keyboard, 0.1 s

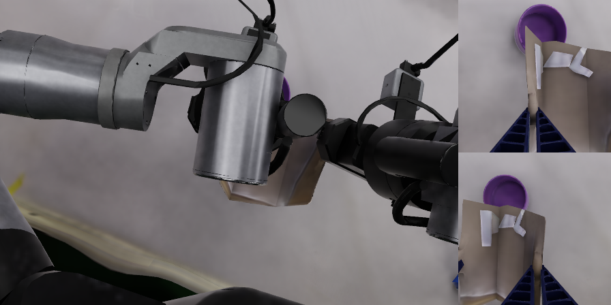R 365 650 117, 4 96 29, 94 7 -33, 9. L 250 691 149, 35 92 19, 92 -29 -27, 9. Camera 840, 32 94 15, 95 -32 0

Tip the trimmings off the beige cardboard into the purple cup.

R> a4 r2 w4 k1 j1 x9 L> a1 r1 w4 k1 j1 x9
